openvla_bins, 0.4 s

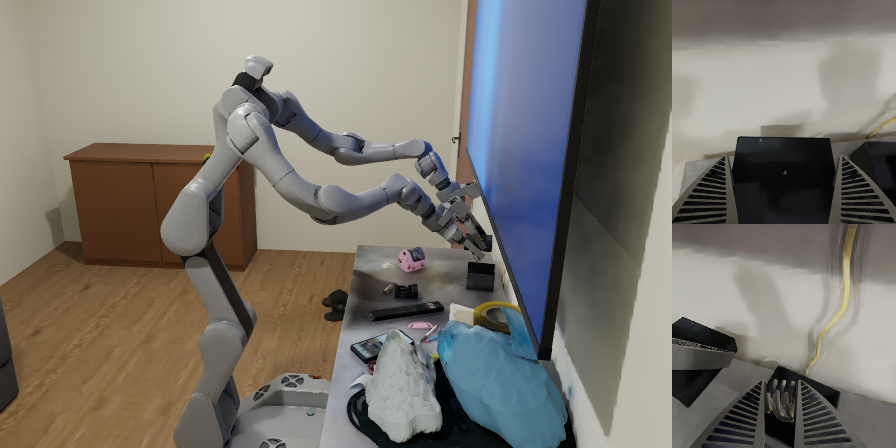R 476 96 2002, 74 57 36, 20 33 -92, 31. L 524 58 2135, 59 80 14, -23 34 -91, 110. Base. Camera 887, 0 -94 -34

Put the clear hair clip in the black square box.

137 140 119 130 137 136 55 128 128 128 128 128 128 223 128 128 128
